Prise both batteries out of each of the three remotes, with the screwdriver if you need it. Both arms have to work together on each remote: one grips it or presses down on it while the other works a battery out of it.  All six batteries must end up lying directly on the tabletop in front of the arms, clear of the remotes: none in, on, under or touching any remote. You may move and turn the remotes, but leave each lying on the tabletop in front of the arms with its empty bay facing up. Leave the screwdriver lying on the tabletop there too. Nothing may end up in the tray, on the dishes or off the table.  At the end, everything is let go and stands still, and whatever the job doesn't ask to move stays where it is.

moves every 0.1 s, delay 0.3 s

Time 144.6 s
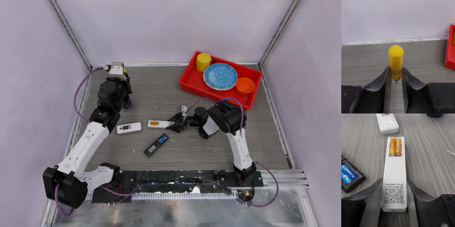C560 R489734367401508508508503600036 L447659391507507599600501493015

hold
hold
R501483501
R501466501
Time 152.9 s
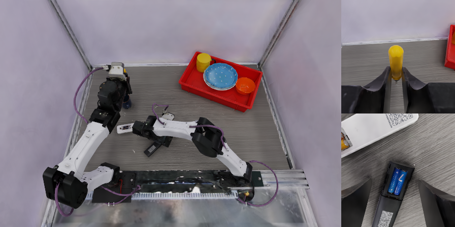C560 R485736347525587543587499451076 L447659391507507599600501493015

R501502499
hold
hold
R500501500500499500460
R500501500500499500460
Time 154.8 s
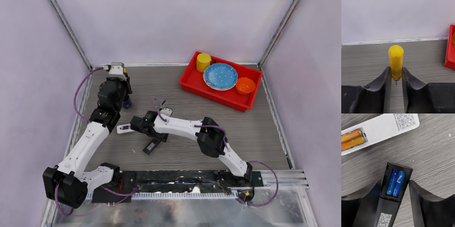C560 R484725348521587545592498461045 L447659391507507599600501493015

R493489530500469503490
R489487529500468505490
R486485528500467506490
R485484527499467507490
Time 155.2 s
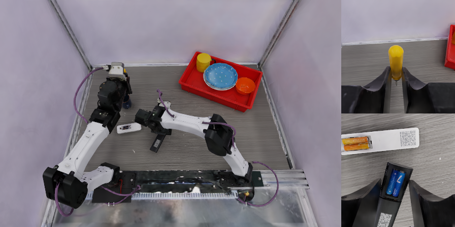C560 R488722354513586548599493485045 L447659391507507599600501493015

R484483528499467508490
R484484528499467508490
R485484528500466508490
R484483527500466508490
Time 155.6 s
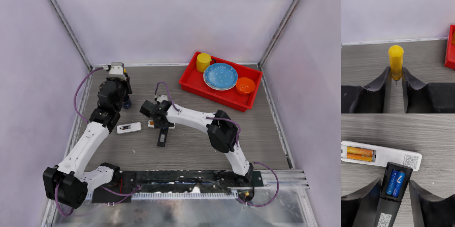C560 R488723362503587549599491509045 L447659391507507599600501493015

R483484527500465508490
R483484527500465508490
R481484528500465509490
R479485530500465509490
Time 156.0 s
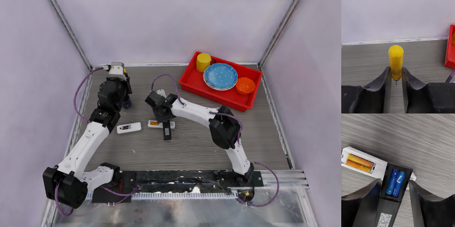C560 R489724371490589545593492535045 L447659391507507599600501493015

R478490530500465508490
R480495529499465507490
R483496526499465506490
R486496523498465506490
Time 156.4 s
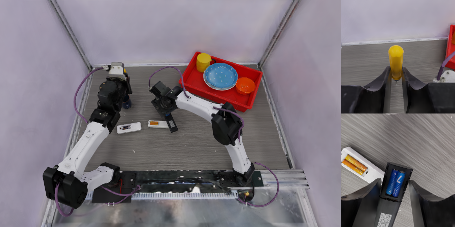C560 R489721380476589538578495562045 L447659391507507599600501493015

R488497518498465505490
R488499515497465505490
R489511508497473505490
R489519502497481505490
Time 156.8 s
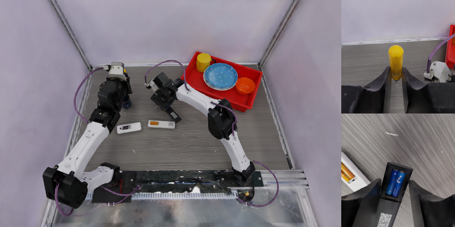C560 R487722391465589530559496581045 L447659391507507599600501493015

R491523497496488505490
R489516498497491506490
R486514501499494508490
R486512502499495508490
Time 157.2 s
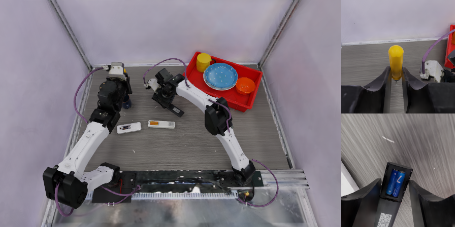C560 R487725395461590522542496591045 L447659391507507599600501493015

R486511502499496508490
R485506504500496509490
R486506504500497509490
R487508502499497508490
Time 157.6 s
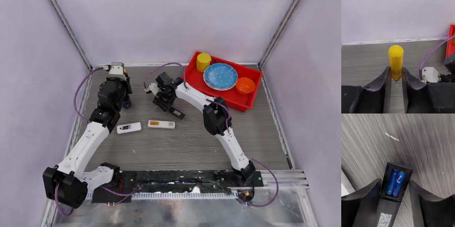C560 R488732394462591518538497593045 L447659391507507599600501493015

R487507502499497508490
R486506503499497509490
R487505502499497508490
R487503502499497508490
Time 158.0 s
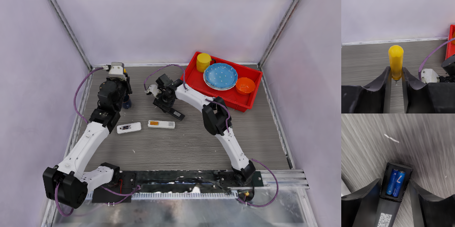C560 R488735394462591518537497593045 L447659391507507599600501493015

R488500502499497508490
R488499502499497508490
R488499501498497507490
R489499501498497507490
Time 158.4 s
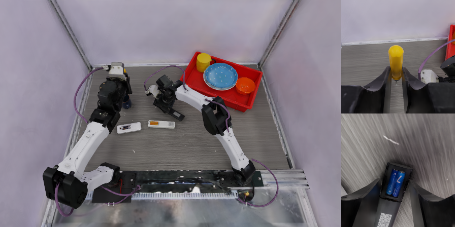C560 R487737394461590519537497593045 L447659391507507599600501493015

R490499501498497506490
R491499501499498505490
R493499500499498504490
R494498499
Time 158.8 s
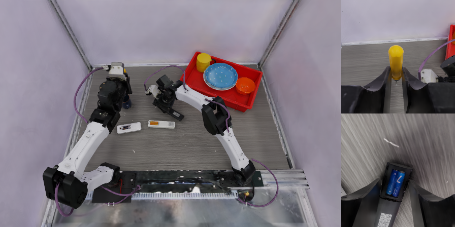C560 R486737395459589518537498593045 L447659391507507599600501493015

R497499499
R499498500
hold
hold
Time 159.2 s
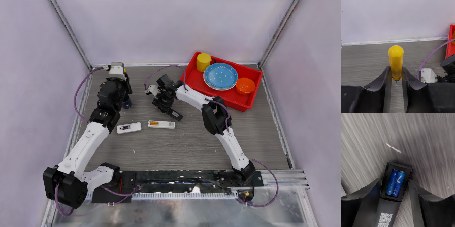C560 R484737395455588516535501594045 L447659391507507599600501493015

hold
hold
R501499500501495499490
R501499499501490499490
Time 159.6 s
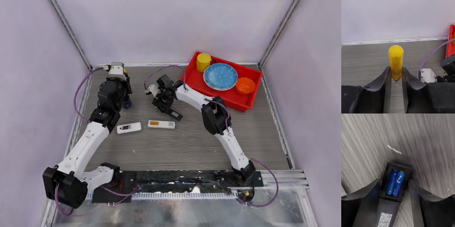C560 R484737395454587516535501594045 L447659391507507599600501493015

R501499499500486499490
R502500497499484499490
R504501496498488499490
R506502495498492499490
R506501494498496499524
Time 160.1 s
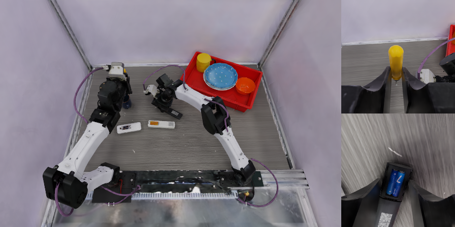C560 R483736396453587514527499596045 L447659391507507599600501493015

R504500496498498499524
R504500496498499499521
R504500496
R504500497
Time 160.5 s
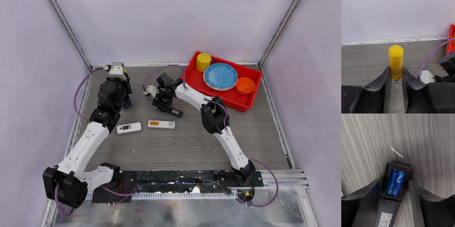C560 R483737396452587510519499598056 L447659391507507599600501493015

R503500498
R502500499
R504495498500502504500
R505491497501504508500
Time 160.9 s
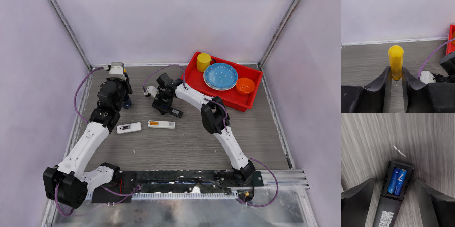C560 R484737395452587508518500598067 L447659391507507599600501493015

R507485496503506511500
R507480496503508513500
R504480500505509515500 L508508501500502500490
R500480503506509517500 L516516501500504500490
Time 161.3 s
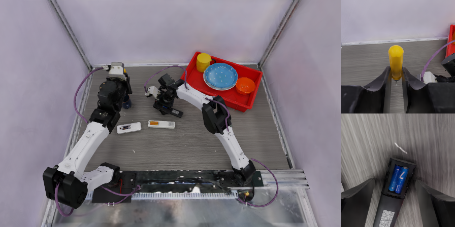C560 R485737394451587508518501598067 L447659391507507599600501493015

R498479506508509519500 L523523502500506500490
R497479507508509519500 L525523504500506499490
R497479507509510519500 L524519505502506499490
R497480507509510519500 L524515505503506498490
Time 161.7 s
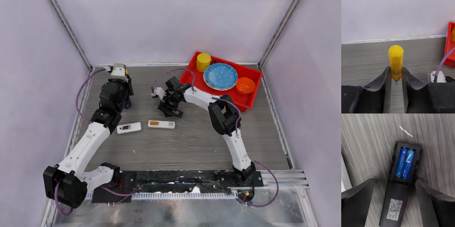C560 R490737390443582512525503597067 L450663391510509599600501490015

R497480507510510519500 L525514504504506498490
R497480507510509519500 L526514504504506498490
R499482507510509520500 L529517505504507498490
R501483506511508522500 L531520505503507498490
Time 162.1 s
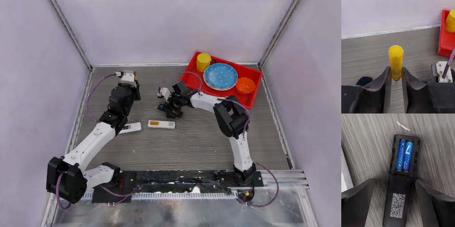C560 R492736389435573520532503595067 L457673391516513598599502484015

R503484505511508522500 L533522506503508497490
R501484506509506517500 L524511504504506497490
R502485506508505517500 L524509504505506497490
R504487504508504517500 L526509504505506496490
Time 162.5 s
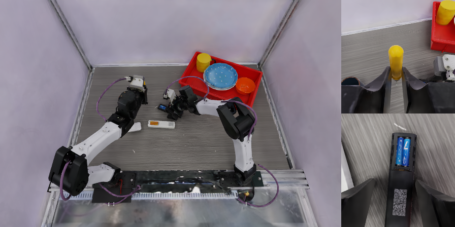C560 R494736389426561529537502593067 L466683392523514596597502476015

R507488502510503520500 L533515505505508496490
R505488502508503516500 L526513504503506497490
R505490502507503516500 L525514503503507497490
R504491501508502517500 L527511504504507496490
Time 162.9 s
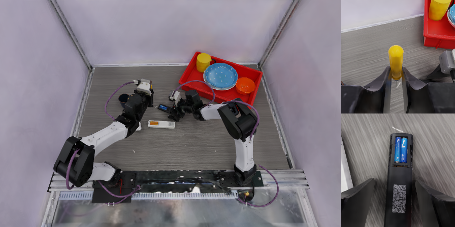C560 R495736388419548534539501592067 L473690393528514595596502471015

R506494499509501519500 L534516504504509496490
R504494499508501515500 L527514502503508497490
R507495498509501518500 L520512501503506497490
R510497496509502521500 L514507501504504496490
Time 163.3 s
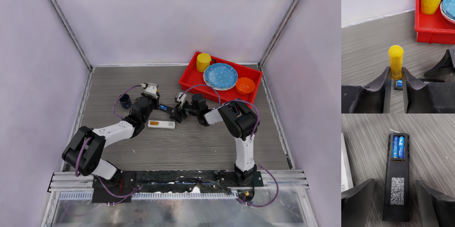C560 R498735388414535538541501591067 L481698394534515593594502466015

R509498496508502519500 L512508502505503495490
R507499497505502513500 L509515501504503496490
R505500498501502506482 L506509500503503497490
R503501498500502503482 L505497501504502496490
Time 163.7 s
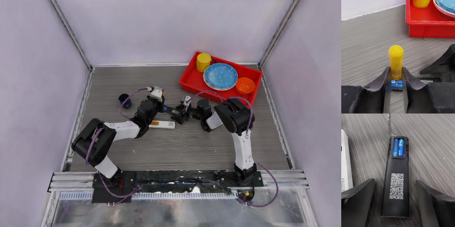C560 R500735388410517539540500592067 L486705394538516591592502461015

R503501499499502502487 L505488502505502496490
R503501499499503502500 L504488502504502496490
R503501499499503502500 L504491501503502497490
R503501499500503502500 L503493501502501497490
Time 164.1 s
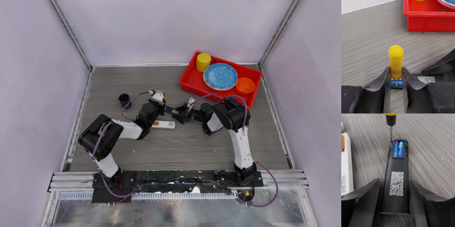C560 R500735387409510539540500592050 L487711394539516591592502460015

R503501500 L503494500502501498490
R502501500499502501475 L502496500
R502501501499502500475 L501498500
R501501501499501500482
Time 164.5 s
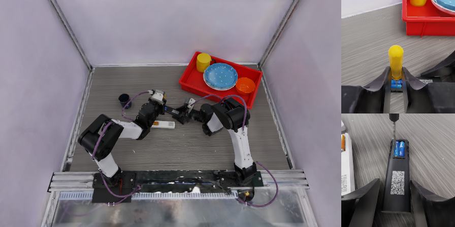C560 R501735387409508540540500592050 L487709394540513591591501459015

R501501501499501499486
R500501501500501499486
R500501501500501499486
R502511497496501497490
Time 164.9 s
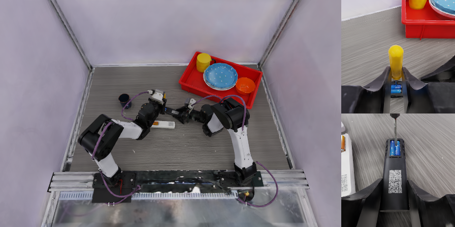C560 R501735387409508540541501591039 L488708394540512591591501459015

R504519495492501496490
R505525492490501494490
R505524493490501494490
R506529491488501494490
R507533489487501493490
R507536488485501492490
R508539487484501492490
R509541486483501491490
R509543485483501491490
R510545484482501490490
R510547483481501490490
R510546484481501490490
R510546484481501490490
R510546484481501490490
R510546483481501490490
R510546484481501490490
R510546484481501490490
R510546484481501490490
R510546483481501490490
R510546484481501490490 L501502498
R510546484481501490490 L501503495499498500490
R510546484481501490490 L502504493
R510546483481501490490 L502503494499497500490
R510546484481501490490 L499501498500496500490
R510546484481501490490 L497499501501496499490
R510546484481501490490 L496499502501497499490
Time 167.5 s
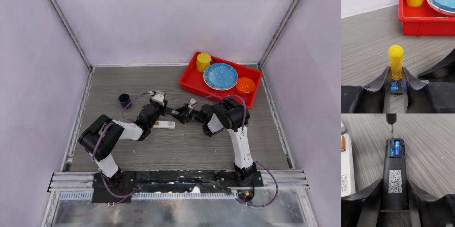C560 R501735387409508541541501591039 L489710392541513590591501458015

R510546484481501490490 L496499502
R510546484481501490490 L497497502
R510546484481501490490 L497495503
R510546483481501490490 L498495503
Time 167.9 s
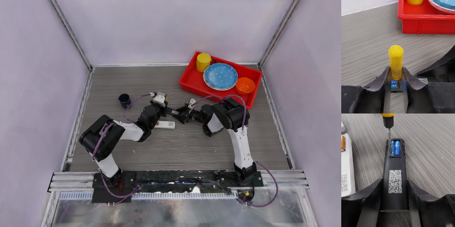C560 R501735387409508541541501591039 L489711391540514591591501459015

R510547483481501490490 L498496502
R510546484481501490490 L499497501
R510546484481501490490 L500498501
R510546484481501490490
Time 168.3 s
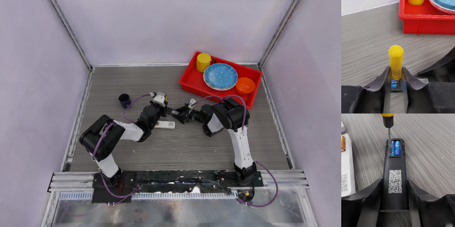C560 R501735387409508541541501591039 L489710391539513591592500460015

R510546484481501490490
R510546484481501490490
R510546484481501490490 L499502501
R510546483481501490490 L498504501
